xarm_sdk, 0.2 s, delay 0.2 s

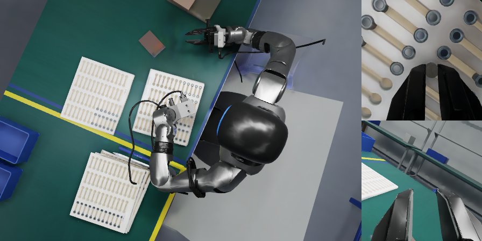R 270 -221 158, 83 53 19, 40 -79 46, 17. L 201 14 29, -24 -23 -94, -69 73 0, 8. Camera 175 62 1099, 1 -3 -100, -91 -41 0
right.set_servo_cartesian([270.1, -221.1, 158.4, 67.1, -60.2, 142.7])
right.set_gripper_position(178)
left.set_servo_cartesian([201.5, 13.9, 29.2, 179.9, -19.6, -136.5])
left.set_gripper_position(87)

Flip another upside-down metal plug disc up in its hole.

right.set_servo_cartesian([270.1, -221.2, 158.6, 67.2, -60.2, 142.6])
right.set_gripper_position(191)
left.set_servo_cartesian([203.8, 15.3, 53.8, 175.6, -29.1, -128.0])
left.set_gripper_position(30)
